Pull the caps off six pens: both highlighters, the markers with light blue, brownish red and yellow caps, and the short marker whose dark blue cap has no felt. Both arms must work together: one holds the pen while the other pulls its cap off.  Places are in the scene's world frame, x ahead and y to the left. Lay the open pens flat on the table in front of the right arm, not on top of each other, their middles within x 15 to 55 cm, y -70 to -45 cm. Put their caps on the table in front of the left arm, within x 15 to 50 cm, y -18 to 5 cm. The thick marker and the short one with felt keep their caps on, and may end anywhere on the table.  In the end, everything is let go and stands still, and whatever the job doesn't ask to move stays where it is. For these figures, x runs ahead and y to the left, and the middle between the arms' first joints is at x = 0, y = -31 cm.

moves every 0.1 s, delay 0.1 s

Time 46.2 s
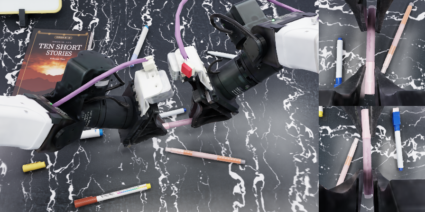C557 R511664343427566483479502598010 L501666341588543521524498403011

R510499505502503495491 L490501498498498504490
R513499506502504492491 L489503498497497504490
R517499507503505490491 L487504497497497505490
R520499509504506488491 L486505496496497505490
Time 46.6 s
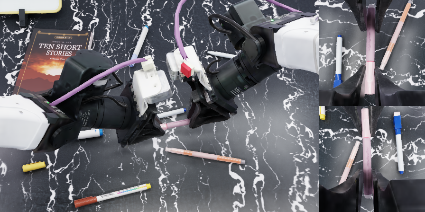C557 R510664343426565482478502597010 L500665340587545521524498403011

R524500510504508486491 L484508495495497506490
R528501512505509484491 L482509494494496507490
R531499513505509485491 L479508495495496506490
R531495515506508488491 L477504496496497504490
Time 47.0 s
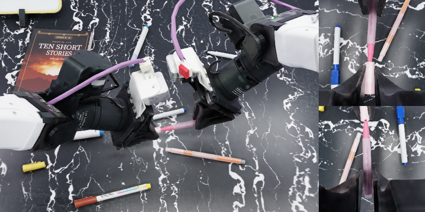C557 R514665343432572483481505598010 L497666338584550521527496404011

R528492514506508493491 L466502497498495502490
R525491512506508497491 L456503496498494502490
R522492510506507500491 L451503495499494501490
R521495504505507501491 L452502495500495499490
